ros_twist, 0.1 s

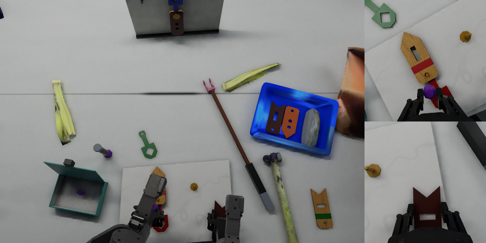R 416 -97 36, 50 -5 -86, -10 -99 0, 47. L 432 108 89, 32 -11 -94, -33 -94 0, 23. Camera 451 8 864, 30 3 -95, 2 -100 -2

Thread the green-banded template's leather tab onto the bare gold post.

right_twist: {linear: {x: 0.000, y: 0.000, z: 0.000}, angular: {x: 0.00, y: 0.00, z: 0.00}}
right_gripper: {position: 0.004}
left_twist: {linear: {x: -0.005, y: 0.000, z: -0.011}, angular: {x: 0.01, y: 0.00, z: 0.02}}
left_gripper: {position: 0.000}
